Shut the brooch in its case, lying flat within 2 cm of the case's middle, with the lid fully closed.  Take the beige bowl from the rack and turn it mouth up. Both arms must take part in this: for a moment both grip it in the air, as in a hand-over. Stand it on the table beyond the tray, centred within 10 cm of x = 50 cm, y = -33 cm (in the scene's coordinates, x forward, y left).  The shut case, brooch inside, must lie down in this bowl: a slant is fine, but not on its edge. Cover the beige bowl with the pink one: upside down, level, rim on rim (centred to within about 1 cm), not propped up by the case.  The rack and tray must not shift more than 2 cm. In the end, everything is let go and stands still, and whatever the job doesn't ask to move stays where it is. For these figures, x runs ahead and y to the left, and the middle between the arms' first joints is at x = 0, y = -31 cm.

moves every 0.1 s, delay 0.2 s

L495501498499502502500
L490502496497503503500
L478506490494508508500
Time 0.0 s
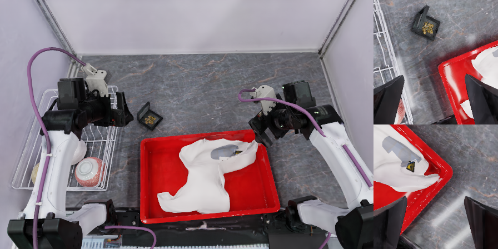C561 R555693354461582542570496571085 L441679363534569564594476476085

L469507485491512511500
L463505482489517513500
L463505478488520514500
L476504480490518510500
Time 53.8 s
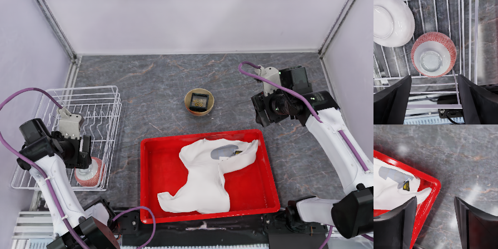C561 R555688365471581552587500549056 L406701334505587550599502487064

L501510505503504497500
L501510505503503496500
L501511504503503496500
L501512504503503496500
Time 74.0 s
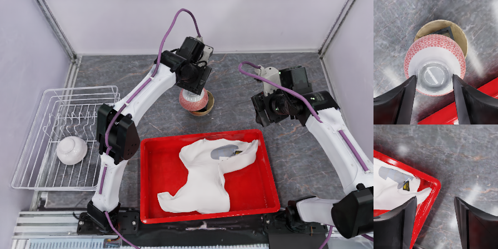C561 R555688365471581552587500549056 L499698400526585546587500451049

L499504500
L499504500
L500504500
L503506502
L507508504
L511512507
L514515510500500501490
L515521508
L512522504498500503490
L511521502498500503490
L510518502
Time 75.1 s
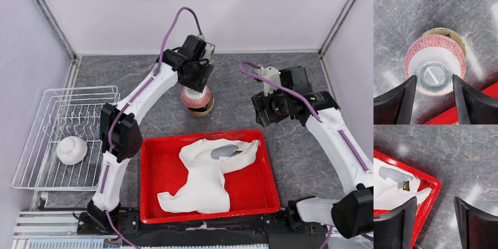C561 R555688365471581552587500549056 L502699403526584547587500451049

L508518503
L508519503
L507521503
L506523502
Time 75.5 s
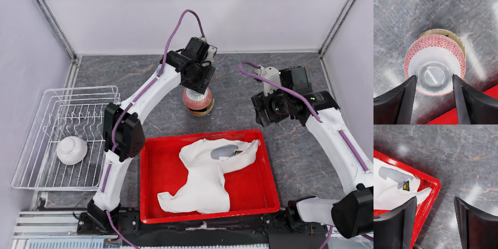C561 R555688365471581552587500549056 L503701403526584547587500451049

L506523501
L505524499497500502490
L504523498497500503490
L504523497497500503490
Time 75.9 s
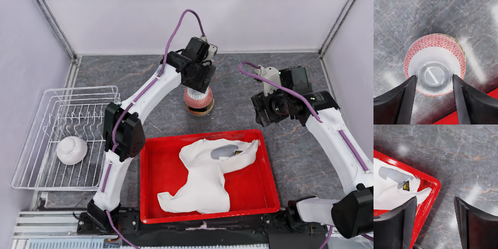C561 R555688365471581552587500549056 L504701405527583548587500451049

L503524497496501503490
L503524496496501503490
L503521496497501503490
L502515497497501502490
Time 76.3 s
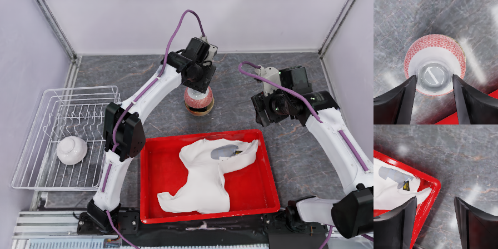C561 R555688365471581552587500549056 L504703405526584548587500451049

L501505499
hold
hold
hold
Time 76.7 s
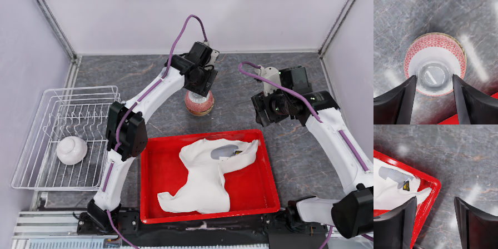C561 R555688365471581552587500549056 L505706404525585547587501451049

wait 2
L498501500
L498501499
L498501499
L498501499
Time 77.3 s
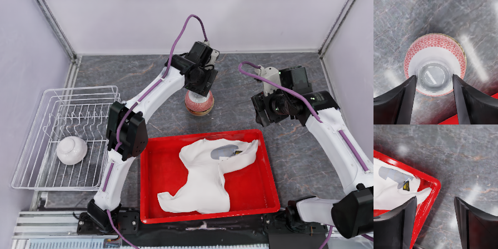C561 R555688365471581552587500549056 L505706404525585547587501451049

L499501499
L499501499500500500523
L500501498500500500523
L500501498500500500522
L499501499
L498502499
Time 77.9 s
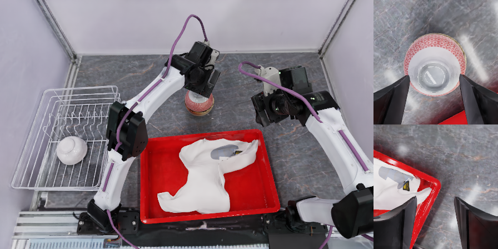C561 R555688365471581552587500549056 L505706404525585546587501451070

hold
hold
L501490501
L501483502
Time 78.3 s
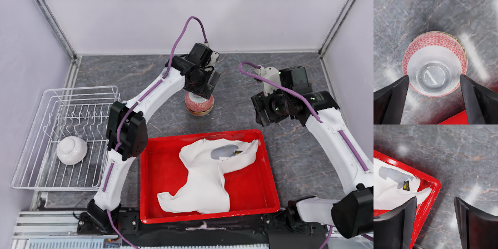C561 R555688365471581552587500549056 L504708403524586545587501451071

L499470499
L497458496
L488453484500500500506
L480454472499500501506
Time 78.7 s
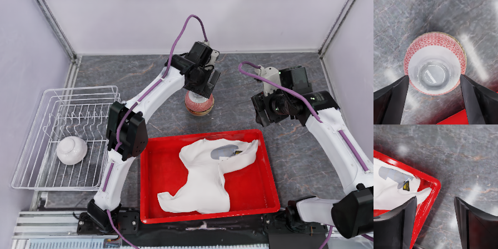C561 R555688365471581552587500549056 L505703404525585547587501451071

L471457458498500502510
L466451451499500501506
L471454458501500500507
L478462468
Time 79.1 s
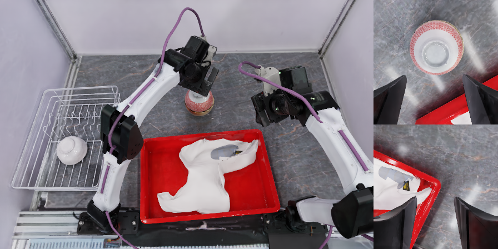C561 R555688365471581552587500549056 L499693396524586545587501451082

L487480481
L492496488
L495502492497500502500
L496501493
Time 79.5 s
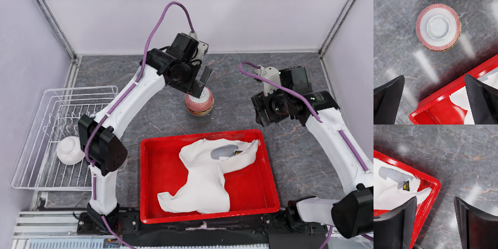C561 R555688365471581552587500549056 L494683390526584548587501451084

L496499494
L497499494
L497499495
L498498496
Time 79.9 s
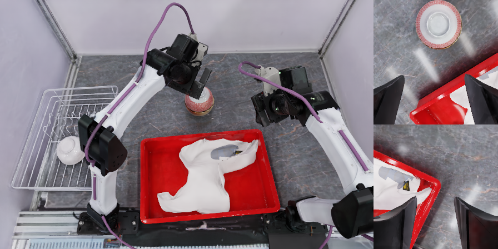C561 R555688365471581552587500549056 L494684389525585547587501451084

L499497498
L500497499
L500496499
L501496500
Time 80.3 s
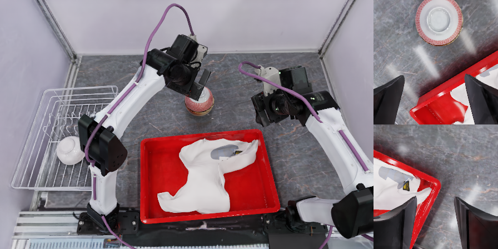C561 R555688365471581552587500549056 L493685388524586545587501451084

L501496500
L501496500
L501496500
L501496500
L501497500
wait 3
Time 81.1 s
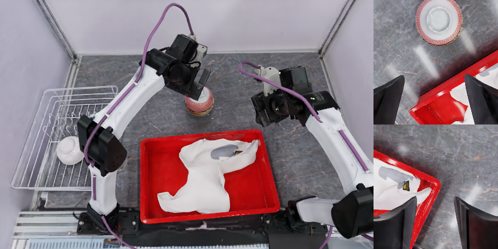C561 R555688365471581552587500549056 L493684388525585546587501451084

hold
hold
hold
hold
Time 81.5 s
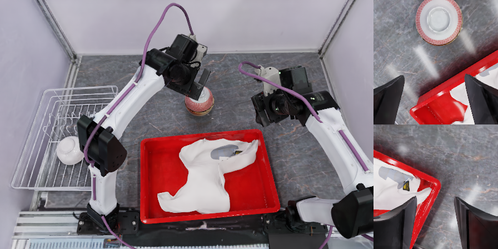C561 R555688365471581552587500549056 L493684388525585546587501451084

hold
hold
hold
hold
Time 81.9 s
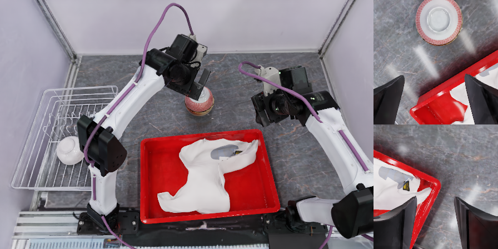C561 R555688365471581552587500549056 L493684388525585546587501451084

hold
hold
hold
hold
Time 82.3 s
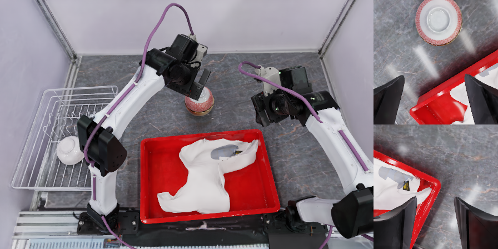C561 R555688365471581552587500549056 L493684388525585546587501451084

done
